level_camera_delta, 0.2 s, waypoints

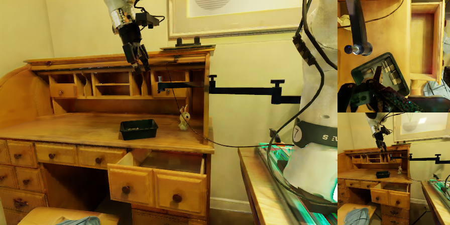R -93 -26 655, 30 95 8, -23 15 -96, 83. Camera 266, 0 20 98, 100 3 0

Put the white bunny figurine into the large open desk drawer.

R490518541495499495500
